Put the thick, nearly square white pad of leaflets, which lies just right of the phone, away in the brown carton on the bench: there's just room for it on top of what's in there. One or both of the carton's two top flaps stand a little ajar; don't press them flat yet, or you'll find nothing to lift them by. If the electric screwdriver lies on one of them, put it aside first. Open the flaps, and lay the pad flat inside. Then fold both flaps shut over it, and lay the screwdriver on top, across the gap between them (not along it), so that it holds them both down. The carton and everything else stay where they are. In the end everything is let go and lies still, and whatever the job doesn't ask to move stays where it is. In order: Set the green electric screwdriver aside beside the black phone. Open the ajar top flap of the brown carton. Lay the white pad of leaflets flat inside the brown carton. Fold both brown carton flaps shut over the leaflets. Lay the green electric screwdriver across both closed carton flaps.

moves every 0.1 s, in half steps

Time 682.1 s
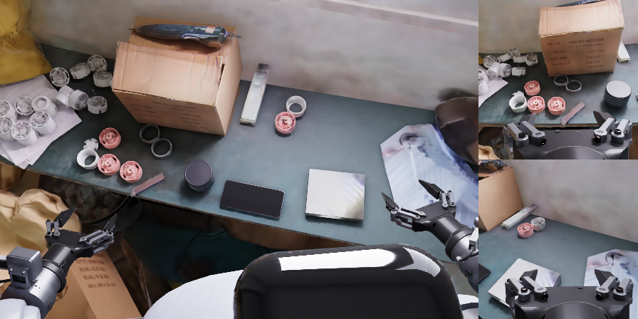C567 R587701319474558577595500532090e593659172 L424702306516559579598500480090e433653160

L505496511496496497466
L509492521495494493467
L520478541493492489476e442522536
L521476549490486486493e356456548
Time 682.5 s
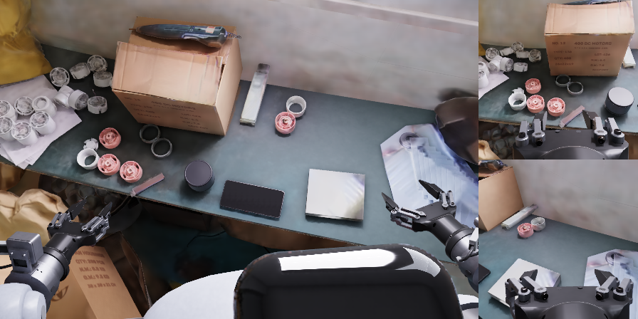C567 R587701319474558577595500532090e593659172 L425700312514562577599492488057e425655166

L533470563486486484500
L539478564476484481500e304432628
L540472574477480479500e336468661
L541466583477478479500e359476684
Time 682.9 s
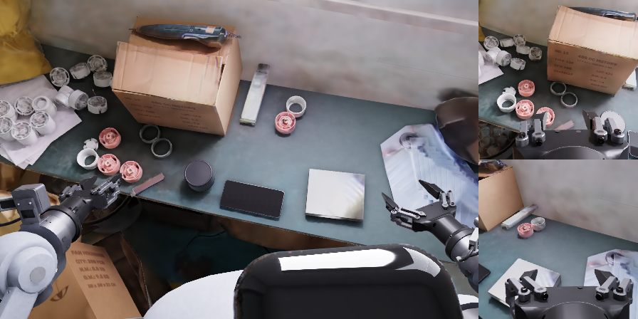C567 R587701319474558577595500532090e593659172 L432695325514569571597477503057e392642188

L540462588475478478500e371442702
L534462590475476478500e384380710
L526462588476476481500e410272711
L517466583480476483500
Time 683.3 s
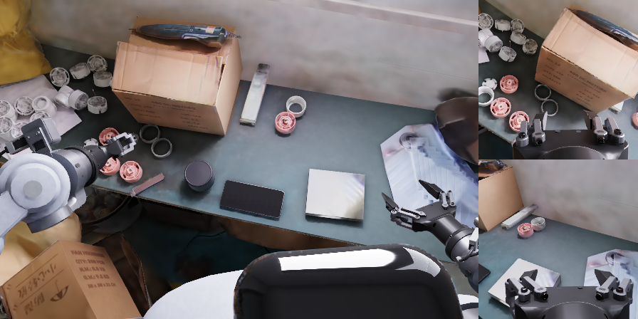C567 R587701319474558577595500532090e593659172 L441687342518577561588460525057e373617227

L515470581480476485500
L511472580480478487500e544348629
L519472583480478481500e515496591
L520470586483478479500
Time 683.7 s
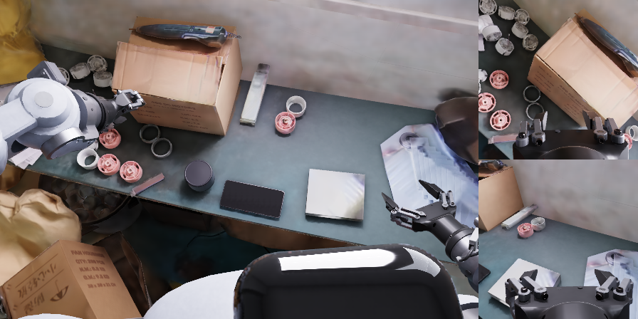C567 R587701319474558577595500532090e593659172 L445681356518584552579456543057e377591253

L526474588480474473500e495728578
L526472601476468468500e524748598
L518476618469460461500e548738618
L514484631467450461500e572716631
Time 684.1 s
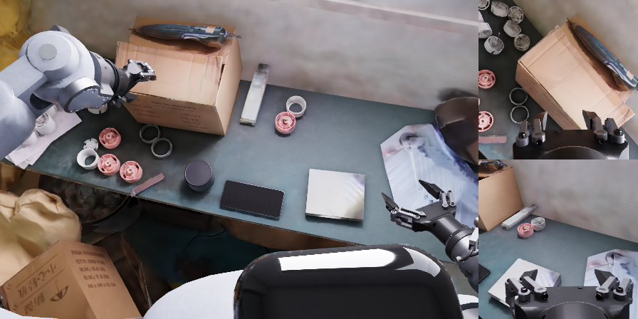C567 R587701319474558577595500532090e593659172 L451677369518586548573456552057e378612265

L504496602471456462500e563672596
L498508560478468469500e545622553
L493514521488484482500e520560515
L497504506497494493500
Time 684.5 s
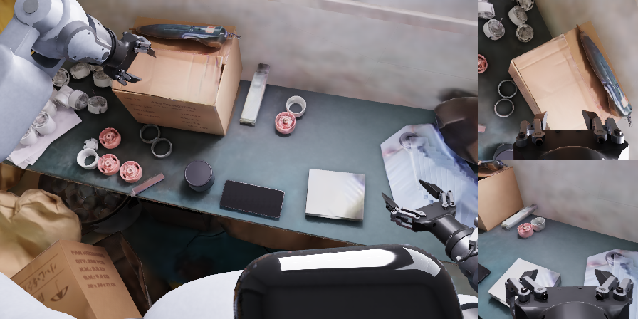C567 R587701319474558577595500532090e593659172 L451677379523588542556453568057e385631276

hold
hold
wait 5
L503500507505508505500
L506500515512516512500
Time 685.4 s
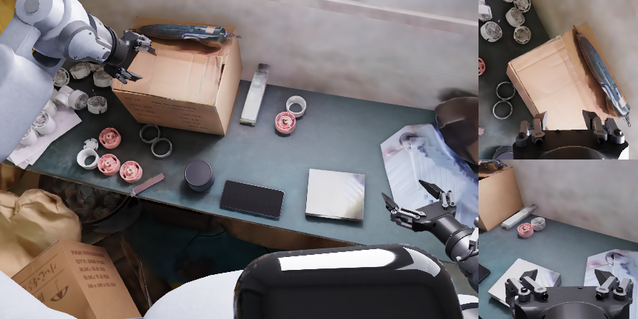C567 R587701319474558577595500532090e593659172 L451677381523587543559452565057e385630276

L512500526520524519500e495470505
L518500533525532524500e495460507
L514496542531542535500
L517498549537548540500
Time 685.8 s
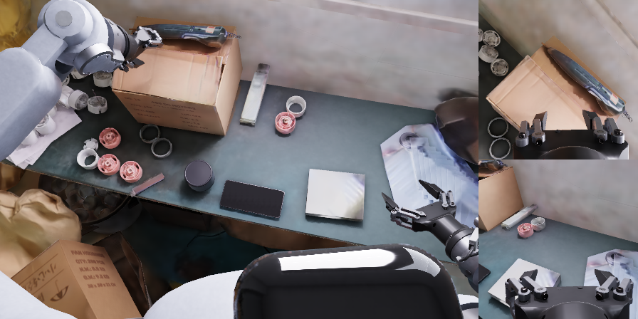C567 R587701319474558577595500532090e593659172 L453677390518581556582456536057e385626278

L529498549539552538500e499470508
L528500546537552538500e497462506
L516500545537550542500
L514502542537548540500
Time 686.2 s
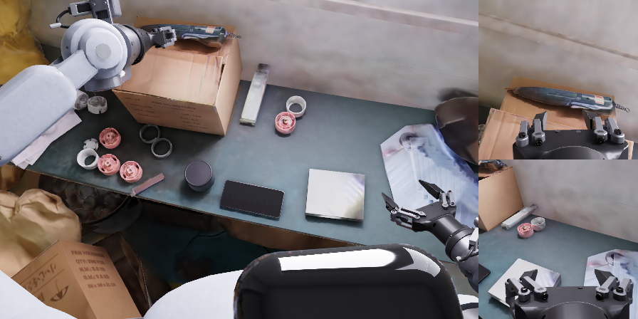C567 R587701319474558577595500532090e593659172 L459675401521566572597479490057e385621279

L511506536531552537500e496466499
L506510529523554536500e498450502
L488504527515558536500
L487504522507562535500
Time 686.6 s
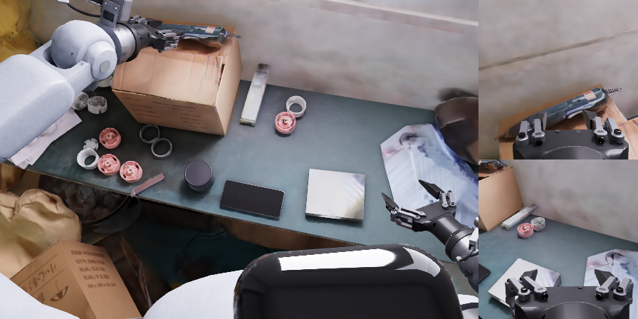C567 R587701319474558577595500532090e593659172 L462676406538562569584508447057e385614280

L479500523507560535500
L479498519507560535500e526442534
L477500519507562535500e534442543
L475500521507562537500
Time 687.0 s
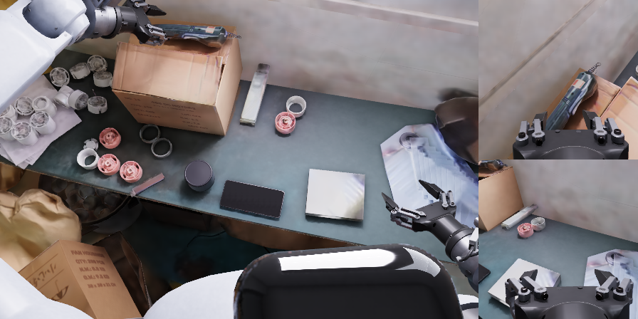C567 R587701319474558577595500532090e593659172 L460677409551570550544529415057e391605288

L473500520507560535500
L477498521507560535500
L481508524505554533500
L488516525506548529500
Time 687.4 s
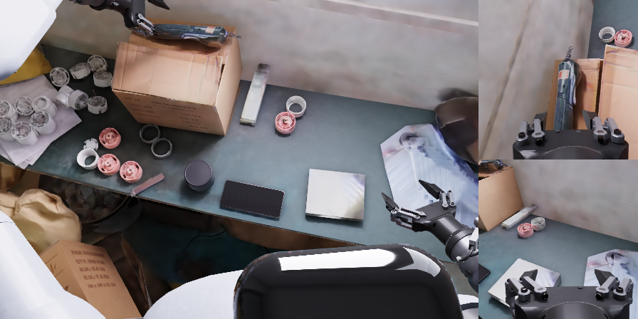C567 R587701319474558577595500532090e593659172 L459677412551580530494539408057e403601299

L501538522504524517500
L509556520
L509552509
L507534505
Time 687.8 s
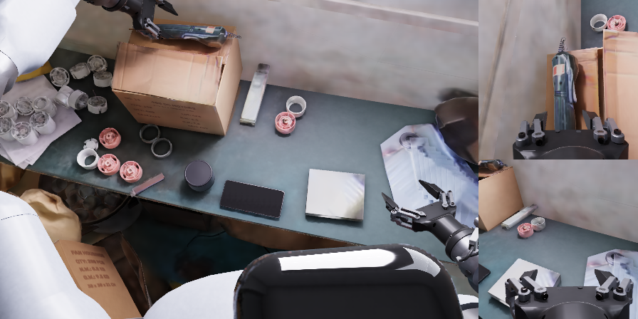C567 R587701319474558577595500532090e593659172 L461686415550582528487539409057e410604305

L499514504
L496506499
L496504499
L496504499
L496502499
L496502499
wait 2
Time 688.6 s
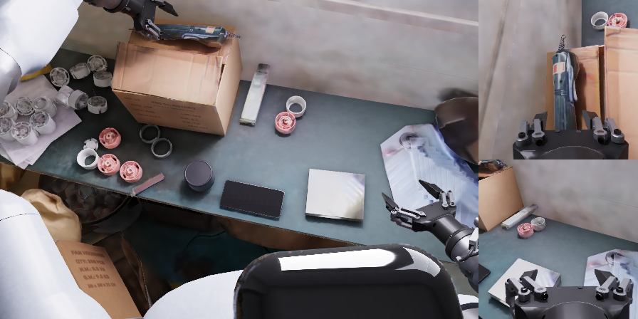C567 R587701319474558577595500532090e593659172 L461687416549582528487539409057e411605306

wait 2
L506514503
L511528508
L517540508
L519542511
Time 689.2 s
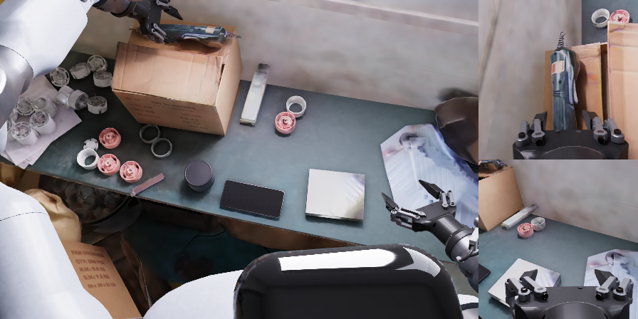C567 R587701319474558577595500532090e593659172 L464693417549582528487539409057e414608308

L515530510
L509520507
L501508504500500500460
L500502502500500500460
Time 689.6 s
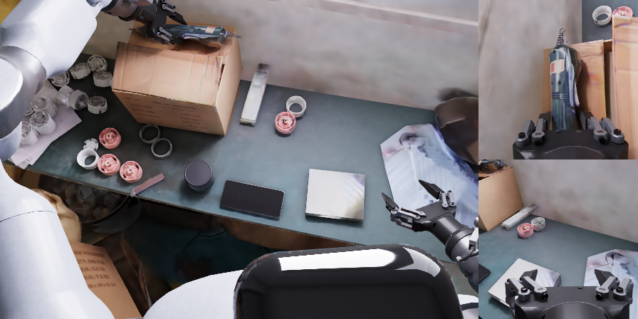C567 R587701319474558577595500532090e593659172 L465696418549582528487539409042e416610309

L500500500500500498460
L500502500500500500463
L500502500500500500463
L500500498500500500463
L500490500
L502480500
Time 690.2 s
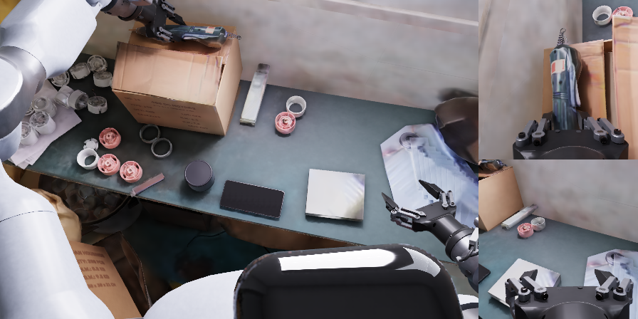C567 R587701319474558577595500532090e593659172 L465696418549583528486538409037e416610309

L502458500
L501434504
L501426508
L503432508
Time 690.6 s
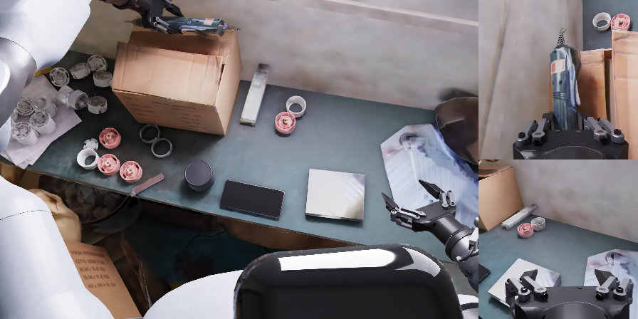C567 R587701319474558577595500532090e593659172 L465687418549583527486538408037e415606309

L503458505
L503476505
L501488504
L503488505
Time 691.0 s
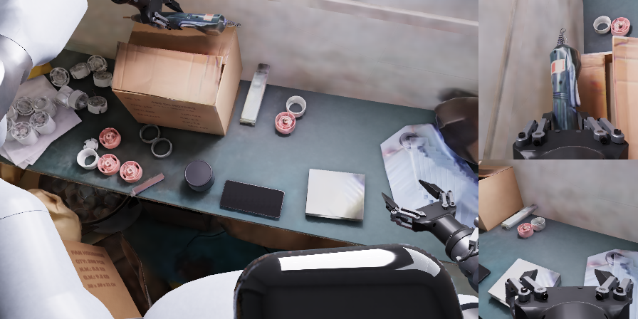C567 R587701319474558577595500532090e593659172 L465684418549583527486538409037e415604308

L503488505
L503488505
L501490504
L501492504
L500496502
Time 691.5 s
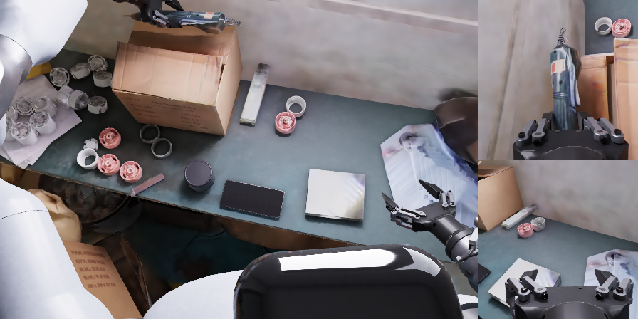C567 R587701319474558577595500532090e593658172 L465683418549583528486539409037e414603308

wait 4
L503490490
L507480481498498500490
Re525476497 L513464463
Re531470496 L521456450498500500490
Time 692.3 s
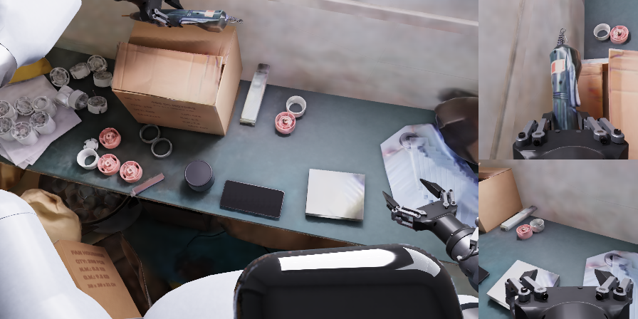C567 R587701319474557578595500532090e595657172 L467677413549583528488538408037e410599304

R499504496 L533466426498500502490
L541482407496498501490
L550500390
Re533470499 L552510386496502501490
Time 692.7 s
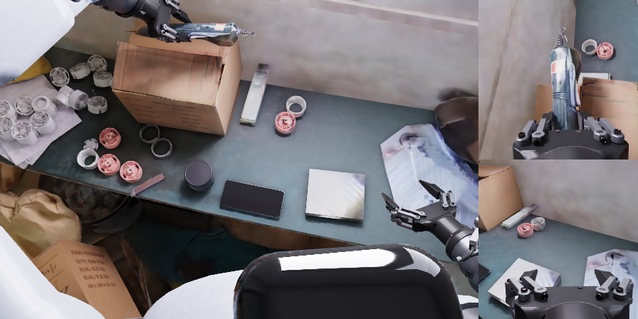C567 R587701319474557578595500532090e597656172 L474673396548583528491536407037e399593294

R488496510502498500460e543474508 L552520386495500503490
R473498516500494502460 L552524390495500503490
R457488534503490505460 L552532392
R447480545507486505460 L551540394494502501490
